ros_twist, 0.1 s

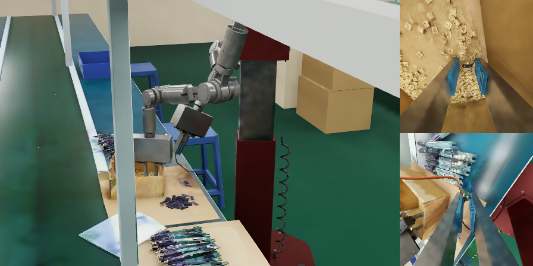R 264 -15 62, 43 22 -87, -70 -53 -48, 8. L 342 165 18, 0 -1 -100, -99 12 0, 23. Base. Camera 131 1939 845, 2 -94 -34, -100 -3 0

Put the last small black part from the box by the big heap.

right_twist: {linear: {x: 0.000, y: 0.000, z: 0.000}, angular: {x: 0.00, y: 0.00, z: 0.00}}
right_gripper: {position: 0.002}
left_twist: {linear: {x: -0.007, y: 0.008, z: -0.009}, angular: {x: 0.02, y: 0.01, z: 0.00}}
left_gripper: {position: 0.017}
cmd_vel: {linear: {x: 0.000, y: 0.000}, angular: {z: 0.00}}
